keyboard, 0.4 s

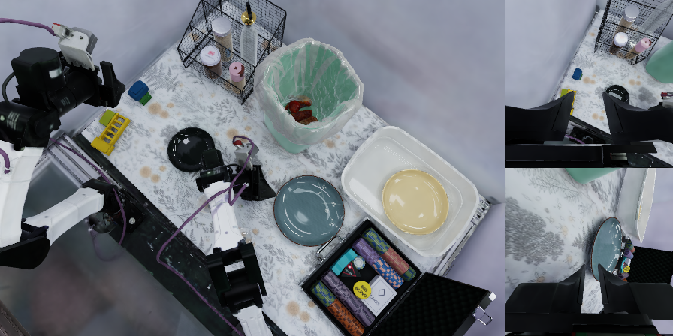R 48 912 154, 80 57 22, 60 -76 -22, 26. L -342 663 377, 25 57 78, 96 -1 -29, 59. Camera 963, 0 97 24, 100 0 0

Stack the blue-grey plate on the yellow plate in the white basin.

R> w1
